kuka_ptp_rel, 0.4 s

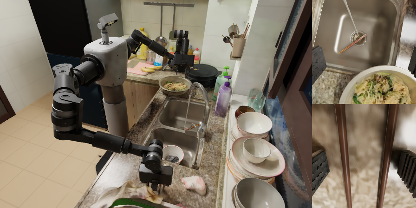R joints -1 43 -14 -60 97 77 90, 569 -590 15, -1 0 -100, -98 -21 0, 67. L joints -146 -73 132 -115 -70 105 4, 492 200 238, 8 -46 -88, -98 -18 0, 80. Camera 746 -1068 842, -28 78 -56, 94 34 0

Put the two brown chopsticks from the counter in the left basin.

R: PTP_REL {A1 -0.35, A2 -0.02, A3 0.06, A4 0.04, A5 -0.09, A6 -0.29, A7 -0.03}
R: GRIP(68.5)
